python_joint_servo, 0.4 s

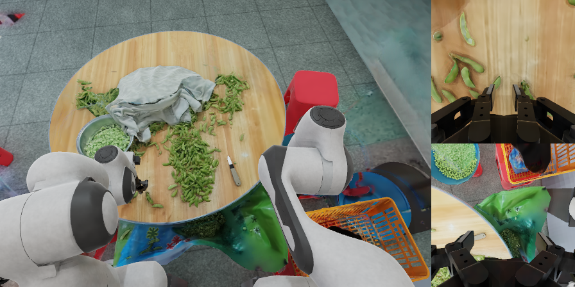R joints 0 -42 0 -154 1 111 45, 326 -226 304, 0 1 -100, -100 0 0, 85. L joints 16 2 -3 -162 0 164 -36, 358 320 49, 1 0 -100, 10 -99 0, 26. Camera 6 -21 1063, 50 3 -87, 4 -100 -1
right.servo_j([-0.006, -0.730, 0.008, -2.681, 0.015, 1.946, 0.778])
right.gripper.move(0.085)
left.servo_j([0.287, 0.029, -0.047, -2.829, -0.008, 2.866, -0.635])
left.gripper.move(0.026)

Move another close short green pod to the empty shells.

left.servo_j([0.194, -0.026, -0.133, -2.872, -0.005, 2.846, -0.561])
